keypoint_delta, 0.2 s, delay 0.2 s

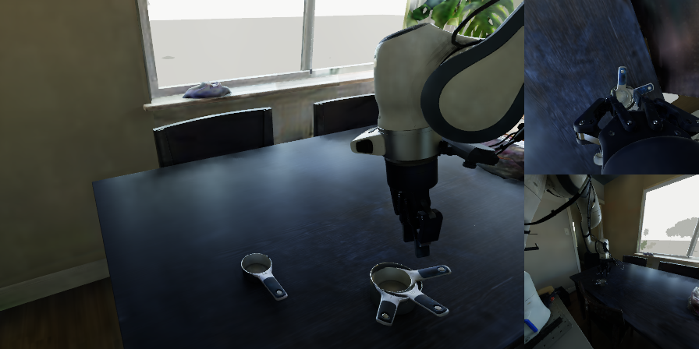R 264 374 484, 21 97 -9, 3 -10 -99, 43. Camera 486, 0 45 89, 100 0 0

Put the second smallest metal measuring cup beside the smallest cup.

R505496494494501498497503507
